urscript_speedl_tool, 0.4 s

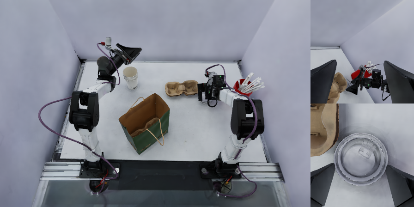R 314 925 610, -8 79 61, 99 0 12, 91. L -96 647 707, 67 -27 69, 22 -82 -53, 86. Camera 965, 0 86 52, 100 1 0

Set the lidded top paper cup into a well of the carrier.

speedl(in_tool([0.132, -0.050, -0.098, 0.16, 0.14, 0.27]), a=5) # right
rq_move(16) # right
speedl(in_tool([0.009, -0.010, -0.014, -0.04, 0.02, -0.03]), a=5) # left
rq_move(18) # left
